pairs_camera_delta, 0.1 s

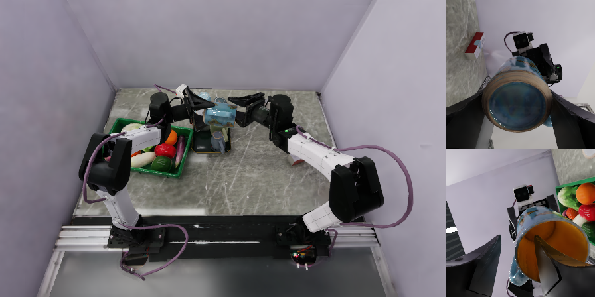R 32 -155 758, -72 -51 48, -7 73 68, 51. L -44 -136 787, 94 -29 21, 3 -53 -85, 87. Camera 863, 2 -51 -86

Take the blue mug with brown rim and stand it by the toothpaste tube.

R: position x=+0 y=-1 z=-1 rotation rx=+0.5 ry=+0.0 rz=+0.1 grip=-40 | L: position x=+0 y=+0 z=+0 grip=-41
